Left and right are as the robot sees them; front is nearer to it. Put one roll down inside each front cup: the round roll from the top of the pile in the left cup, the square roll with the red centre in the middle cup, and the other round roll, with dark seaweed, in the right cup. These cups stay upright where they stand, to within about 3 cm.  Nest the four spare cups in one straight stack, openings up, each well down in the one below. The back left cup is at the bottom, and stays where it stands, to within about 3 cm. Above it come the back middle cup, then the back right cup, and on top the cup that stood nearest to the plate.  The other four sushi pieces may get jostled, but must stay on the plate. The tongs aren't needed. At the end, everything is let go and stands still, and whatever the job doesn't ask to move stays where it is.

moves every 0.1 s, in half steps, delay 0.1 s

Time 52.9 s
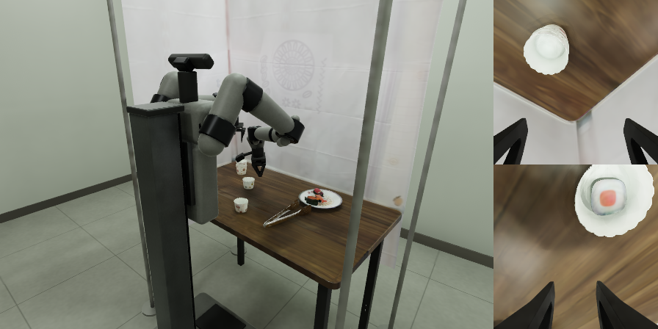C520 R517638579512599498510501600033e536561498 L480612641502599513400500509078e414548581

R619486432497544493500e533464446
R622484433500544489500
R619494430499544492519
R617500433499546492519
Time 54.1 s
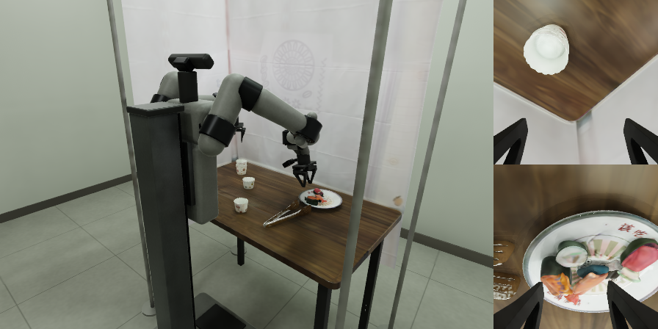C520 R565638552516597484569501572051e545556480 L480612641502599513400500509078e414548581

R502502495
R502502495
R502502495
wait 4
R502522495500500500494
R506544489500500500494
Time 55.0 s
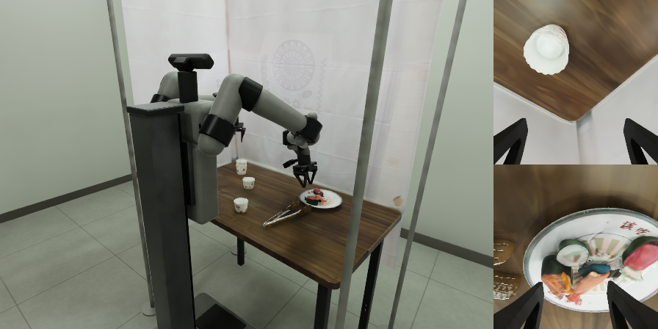C520 R566639551515597484570501571050e545557480 L480612641502599513400500509078e414548581

R508554486
R503548490
R504532500
R505524507
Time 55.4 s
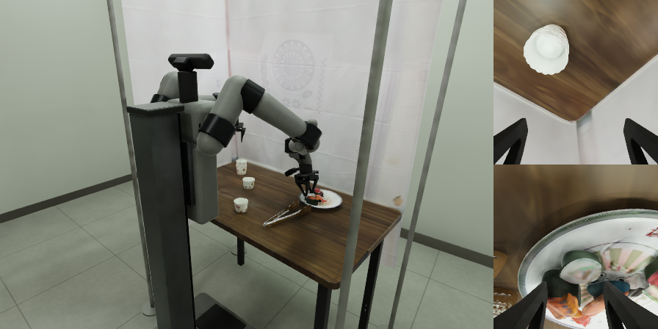C520 R567648547514597482571503570045e545561479 L480612641502599513400500509078e414548581

R503522507
R502520506
R502516506
R501510508
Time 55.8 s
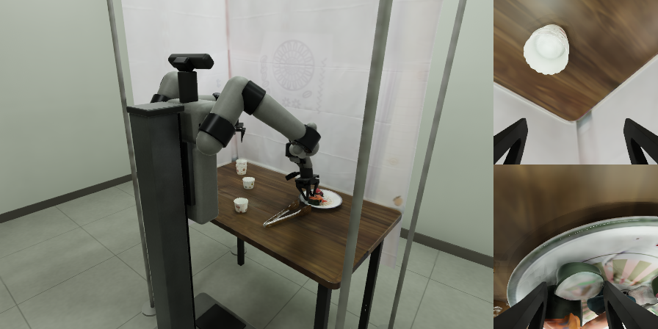C520 R568652546514597482571502570045e544564479 L480612641502599513400500509078e414548581

R501506508501496497482
R502500510503496497482
R499500509503496497490
R498500507502496499490
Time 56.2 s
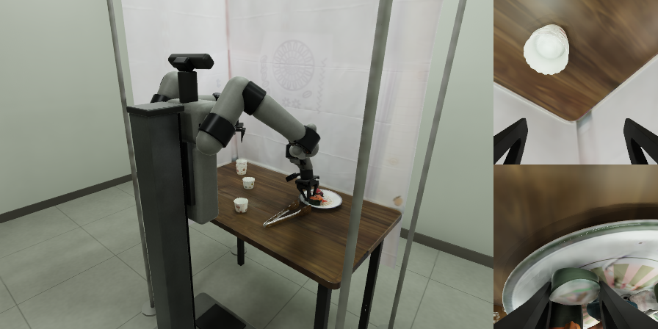C520 R568654546515597483571502570037e544565479 L480612641502599513400500509078e414548581

R498500507502498499490
R497500508
R500500504
R497500503
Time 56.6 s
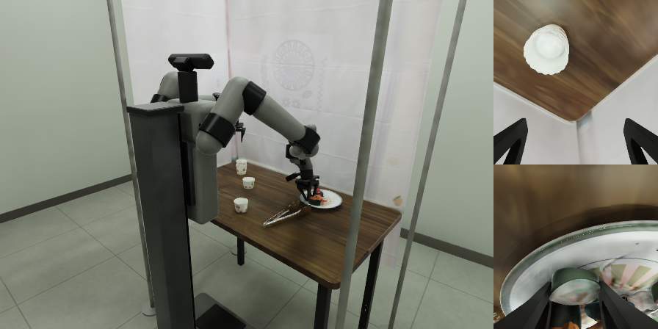C520 R569654547515597483571501571037e544565479 L480612641502599513400500509078e414548581

R497500503
hold
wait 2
R496474506
R491448510
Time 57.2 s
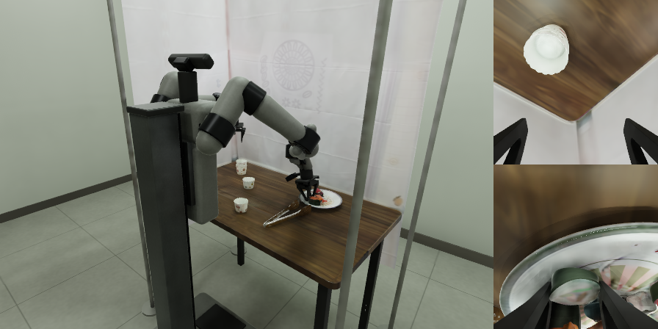C520 R568653547515597484571501571037e544564479 L480612641502599513400500509078e414548581

R480428508500498500490
R477422501
R444444483498494501490
R413466470499486503490
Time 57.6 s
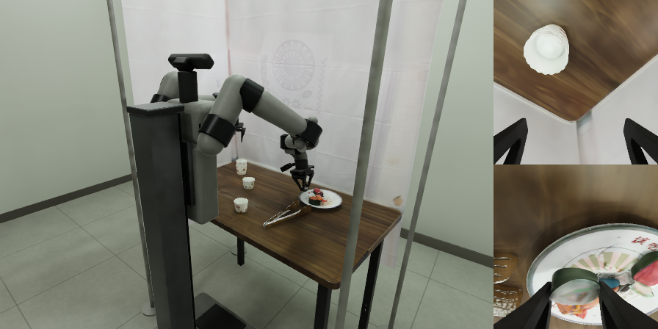C520 R561641550517598486568499573037e545559478 L480612641502599513400500509078e414548581

R391480463498482505490
R395482462500484504490
R397478467501486504490
R398476471503486501490
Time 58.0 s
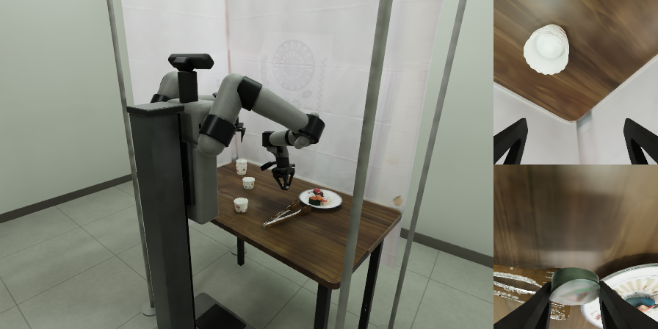C520 R538638543514598487558502581037e546555475 L480612641502599513400500509078e414548581

R396480470503484501490
R394480475503482501490
R389486479503480501490
R389492481504480500490
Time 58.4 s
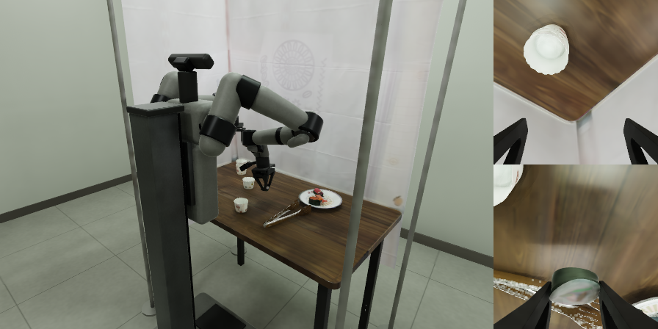C520 R515635536513598489549503587037e544554477 L480612641502599513400500509078e414548581

R396502481505482502490
R402506485505484502490
R427508488503488501490
R444508488501490502490
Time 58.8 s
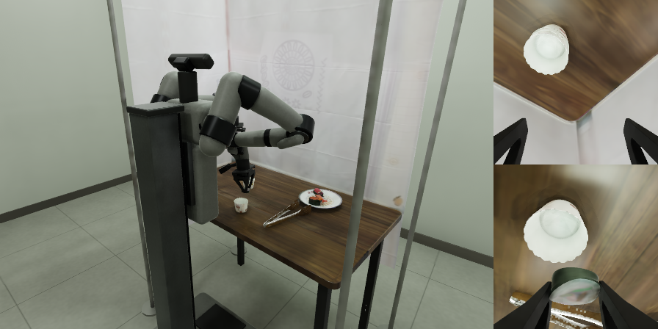C520 R495636531514599493538501593037e541558485 L480612641502599513400500509078e414548581

R478502498
R492500497
hold
R506494504e502504495
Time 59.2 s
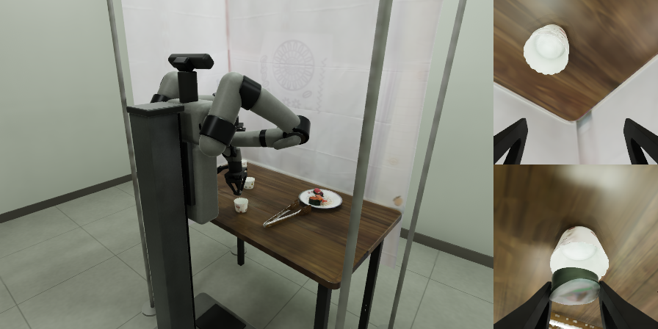C520 R489637530512599494534502594037e539559489 L480612641502599513400500509078e414548581

R510498503e503508490
R509498501e502508489
R507498502e502510489
R504500499e502510489
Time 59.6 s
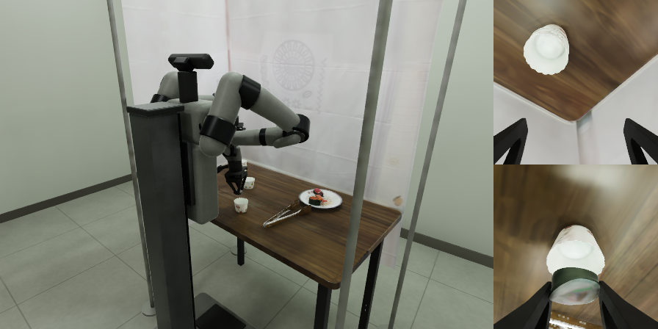C520 R489637531513599495534501594037e539558490 L480612641502599513400500509078e414548581

Re502512489
Re502514489
Re502514489
R503520497
